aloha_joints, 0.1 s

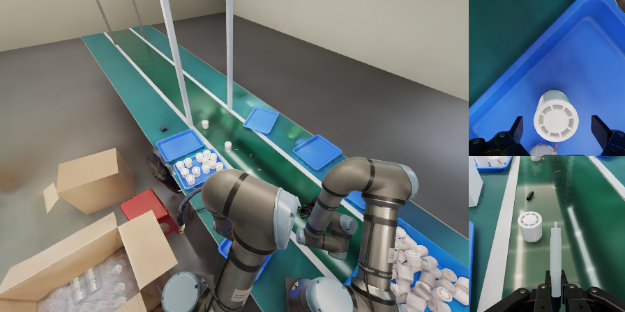R joints -101 -146 -140 52 120 -35, 450 -314 98, 59 39 -71, 56 -83 0, 14. L joints -118 -122 -142 -6 90 -217, 260 -61 66, -1 0 -100, -16 99 0, 87. Camera -45 71 1126, 65 1 -76, 3 -100 1
[-2.057, -2.135, -2.477, -0.099, 1.565, -3.792, 0.99, -1.760, -2.545, -2.452, 0.902, 2.093, -0.619, 0.16]

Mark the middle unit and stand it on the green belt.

[-2.058, -2.235, -2.466, -0.011, 1.565, -3.791, 1.00, -1.760, -2.545, -2.452, 0.902, 2.093, -0.619, 0.00]
